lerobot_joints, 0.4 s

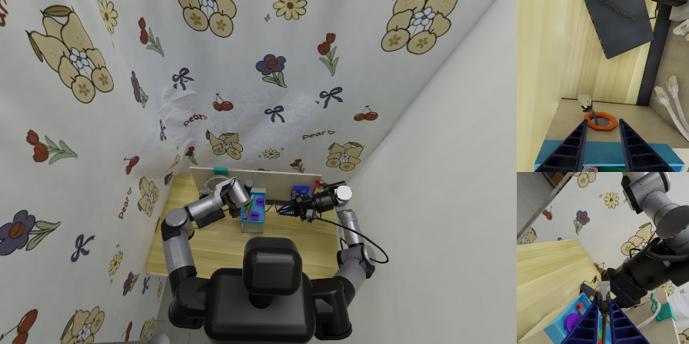R joints -46 -45 15 -69 -128 95 136, 376 -87 329, -27 95 -16, 57 29 77, 12. L joints -79 42 -63 -83 69 92 -68, 453 132 171, 13 17 -98, 98 14 15, 35. Camera -82 22 1413, 52 -1 -85, 2 -100 2
{"right_j1.pos": -45.9, "right_j2.pos": -44.6, "right_j3.pos": 14.6, "right_j4.pos": -69.1, "right_j5.pos": -128.0, "right_j6.pos": 94.6, "right_j7.pos": 135.9, "right_grip.pos": 12, "left_j1.pos": -79.4, "left_j2.pos": 41.9, "left_j3.pos": -62.9, "left_j4.pos": -83.4, "left_j5.pos": 69.2, "left_j6.pos": 91.9, "left_j7.pos": -67.7, "left_grip.pos": 34}

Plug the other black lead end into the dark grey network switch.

{"right_j1.pos": -46.2, "right_j2.pos": -46.7, "right_j3.pos": 18.3, "right_j4.pos": -69.9, "right_j5.pos": -132.6, "right_j6.pos": 91.6, "right_j7.pos": 134.9, "right_grip.pos": 0, "left_j1.pos": -81.0, "left_j2.pos": 42.7, "left_j3.pos": -65.6, "left_j4.pos": -83.4, "left_j5.pos": 71.2, "left_j6.pos": 90.1, "left_j7.pos": -68.4, "left_grip.pos": 35}
